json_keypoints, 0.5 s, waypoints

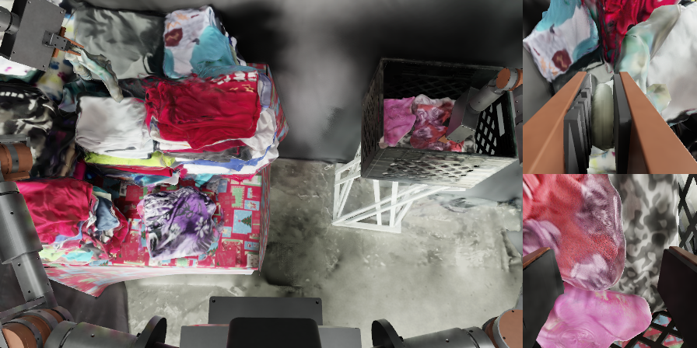R 629 -573 178, -1 9 -100, -93 38 4, 54. L 658 472 530, 29 -42 -86, -81 37 -46, 10. Camera 54 13 1268, 36 1 -93, 1 -100 0
{"right": {"points": [630.5, -584.0, 297.3, 663.4, -587.5, 176.1, 594.8, -559.5, 179.4]}, "left": {"points": [622.6, 521.9, 633.2, 645.5, 477.4, 523.1, 669.9, 466.1, 536.9]}}

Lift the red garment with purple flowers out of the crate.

{"right": {"points": [624.4, -582.3, 254.0, 656.8, -584.4, 132.5, 586.4, -558.5, 136.5]}, "left": {"points": [622.6, 522.0, 633.2, 649.6, 475.6, 525.4, 665.7, 468.1, 534.5]}}
